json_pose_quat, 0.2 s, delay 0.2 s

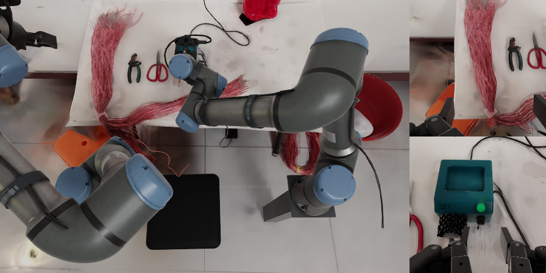R 535 55 120, 64 -5 -77, -7 -100 0, 37. L 372 475 419, 48 1 -87, 2 -100 0, 87. Camera -165 -18 1038, 37 1 -93, 0 -100 -2
{"right": {"position": [0.535, 0.055, 0.120], "rotation": [0.014, 0.939, -0.030, 0.342], "gripper": 0.037}, "left": {"position": [0.372, 0.475, 0.419], "rotation": [0.000, -0.968, -0.010, -0.250], "gripper": 0.087}}

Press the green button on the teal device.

{"right": {"position": [0.472, 0.053, 0.145], "rotation": [0.014, 0.914, -0.031, 0.404], "gripper": 0.050}, "left": {"gripper": 0.088}}
